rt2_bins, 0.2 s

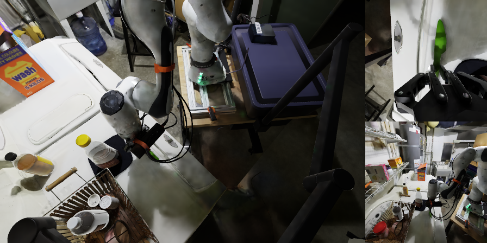R 324 426 25, -2 -1 -100, 69 73 -2, 16. Camera 166 703 763, -4 -45 -89, -100 9 0

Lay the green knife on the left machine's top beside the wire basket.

0 128 129 125 128 128 128 254
